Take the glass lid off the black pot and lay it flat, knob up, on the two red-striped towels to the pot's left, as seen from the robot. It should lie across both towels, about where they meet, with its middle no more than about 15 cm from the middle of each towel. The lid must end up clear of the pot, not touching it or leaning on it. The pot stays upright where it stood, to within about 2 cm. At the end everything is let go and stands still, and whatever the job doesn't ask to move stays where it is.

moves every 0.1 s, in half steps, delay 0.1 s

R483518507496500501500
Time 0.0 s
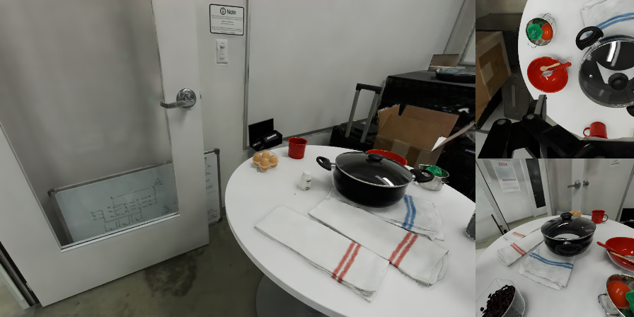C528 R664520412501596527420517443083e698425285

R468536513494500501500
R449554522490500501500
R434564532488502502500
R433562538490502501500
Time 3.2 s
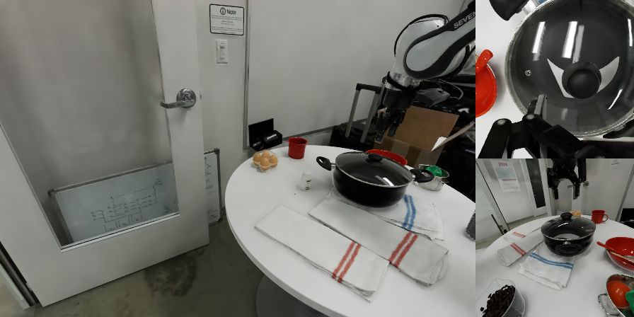C528 R622577429502600501421502439083e665451336

R487510508
R489506508
R489502508
R489500508
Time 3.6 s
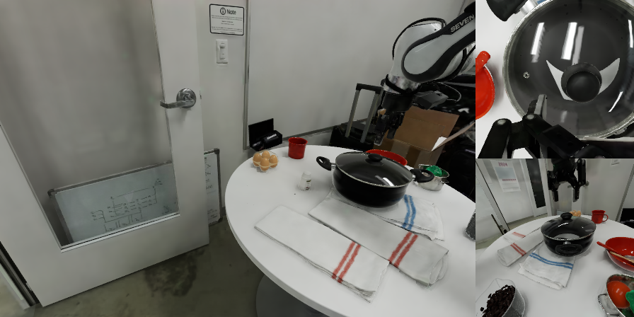C528 R621579429502600501421502439083e664452337

R489500508
R491500507
R495502505
R498502502
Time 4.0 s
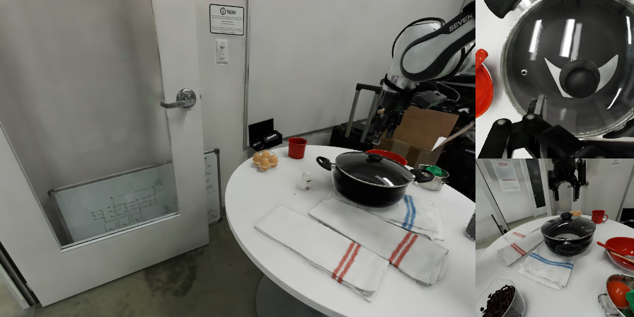C528 R620579429501600501420501440083e664452337

hold
hold
hold
hold
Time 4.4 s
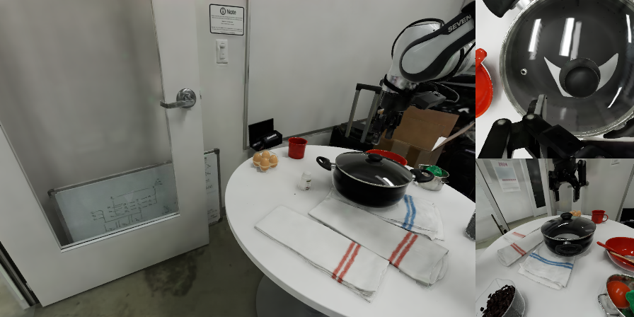C528 R620579430500600501419501441083e664453338

hold
R500524500
R500544500
R500546500
R500550500
R500546502
R498538502
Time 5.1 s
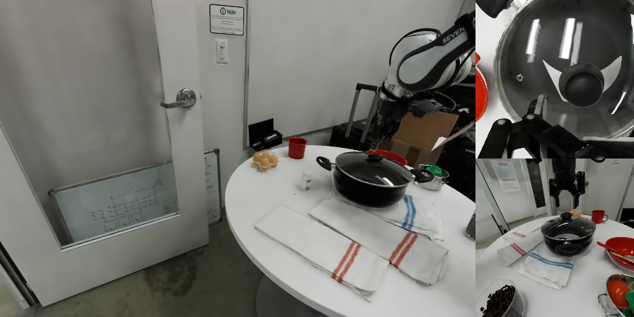C528 R620586429500600501419501441083e663455340

R499532504
R499522504
R499518504
R498516502
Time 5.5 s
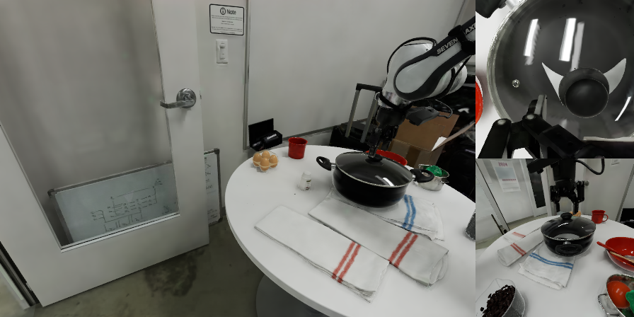C528 R620591429500600501419501441083e662458342

R500518502
R500518502
R500516502
R500514502
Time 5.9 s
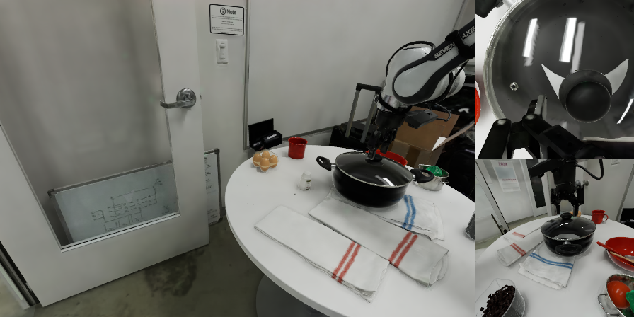C528 R620593429500600501419501441083e661459343

R498510502500498500460
R498506502500498500460
R498502502500498500460
R500500502500498500460
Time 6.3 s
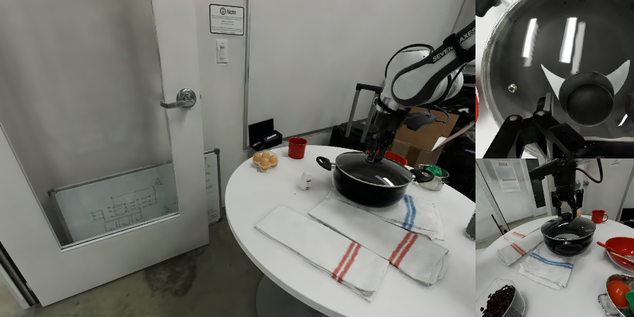C528 R620595430500600501419501441065e661460343

R500500500500498500460
R502502500500498500460
R502502500500498500460
R502502500500498500460
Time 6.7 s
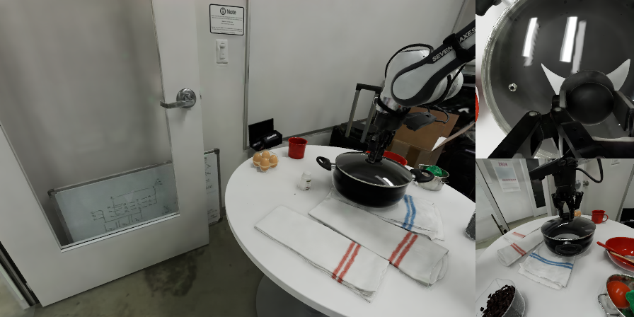C528 R620595430500600501419501441046e661460343

R502502500500498500460
hold
hold
hold
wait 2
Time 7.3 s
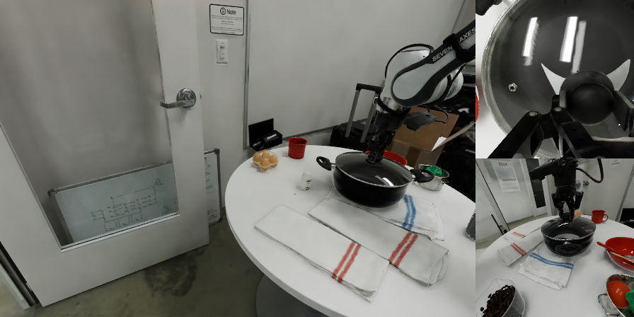C528 R620595430500600501420501441046e661460343

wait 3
R500486498
R502470498
R499442492
R496416486
R480406462
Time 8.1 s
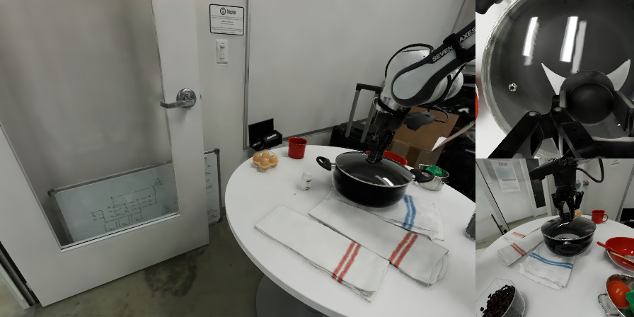C528 R620594430500600501420501440046e661460343

R465402438
R461412425
R456430407
R457446399497506496490
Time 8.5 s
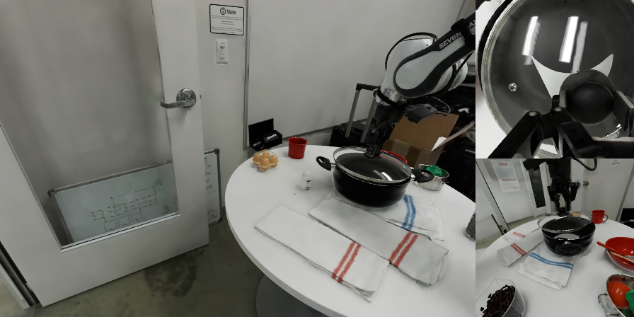C528 R614587426499600502421500438046e661455339

R461454401497506496490
R460458403499506496490
R460458405502506498490
R461458411504506497490
